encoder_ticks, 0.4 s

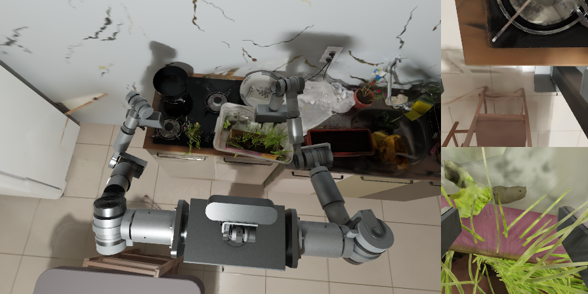R joints 160 -102 -97 -48 5 126 11, 521 -154 156, -14 -1 -99, 7 -100 0, 54. L joints -124 -75 115 -113 -37 134 -40, 459 423 165, -1 1 -100, -2 -100 -1, 80. Camera -9 47 1308, 33 2 -94, 8 -100 0
3865,893,942,1502,2103,3480,2178,54,638,1198,3357,767,1632,3575,1594,80

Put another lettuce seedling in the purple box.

3850,893,931,1553,2106,3443,2139,48,638,1198,3357,767,1632,3575,1594,80
